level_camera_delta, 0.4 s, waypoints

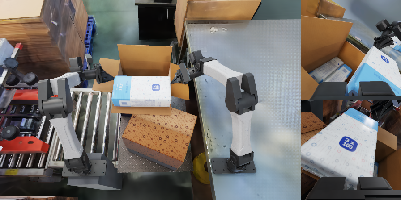R 125 833 562, -86 50 -11, -30 -33 89, 0. L -209 816 579, 92 21 34, 40 -48 -78, 0. Camera 1212, 0 88 48, 100 0 0

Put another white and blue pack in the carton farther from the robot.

R511496501502499500500 L490512496495500501500
